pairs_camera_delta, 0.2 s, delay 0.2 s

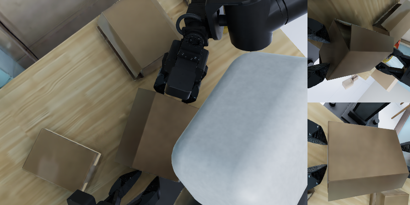R 45 -12 956, -16 54 83, -95 -31 2, 42. L -14 170 929, 53 -56 64, 83 20 -52, 44. Camera 1048, 0 -16 -99

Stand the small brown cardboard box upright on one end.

R: position x=-10 y=+20 z=-21 rotation rx=-0.1 ry=-18.2 rz=+1.0 grip=-1 | L: position x=-7 y=-4 z=-20 rotation rx=+7.2 ry=-15.5 rz=+2.6 grip=-2
